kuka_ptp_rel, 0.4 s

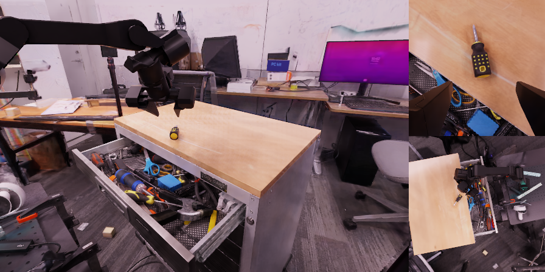R joints -2 116 115 -63 -22 -39, 481 44 104, 42 36 -83, 67 -75 1, 61. Camera 198 -474 292, 58 70 -41, 77 -64 -1

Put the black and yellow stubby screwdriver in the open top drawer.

PTP_REL {A1 0.02, A2 5.74, A3 6.49, A4 -3.73, A5 -1.51, A6 -4.03}
GRIP(56.3)
